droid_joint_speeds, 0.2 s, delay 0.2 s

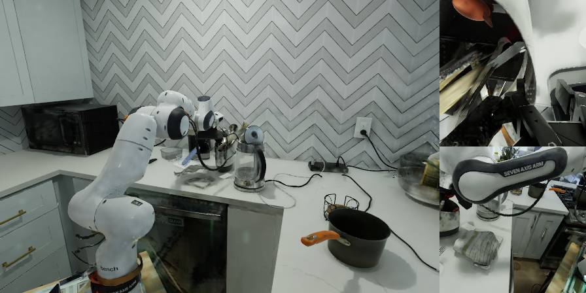R joints 38 35 4 -75 -1 143 -12, 647 562 147, 37 37 -85, -77 63 -7, 37. Camera -47 -659 549, 50 82 -28, 86 -52 0

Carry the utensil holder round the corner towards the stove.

[-0.01, 0.00, 0.01, 0.00, -0.01, 0.00, 0.01, 0.57]
